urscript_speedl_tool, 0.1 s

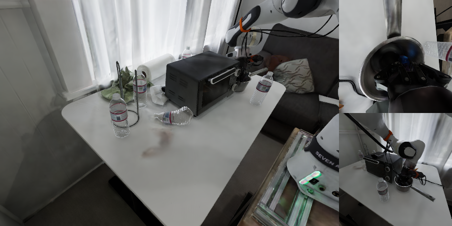R 469 495 904, 9 91 -40, 20 -41 -89, 26. Camera 530, 4 63 77, 100 -7 0

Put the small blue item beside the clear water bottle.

speedl(in_tool([-0.001, 0.001, -0.080, 0.00, 0.00, 0.00]), a=5)
rq_move(255)
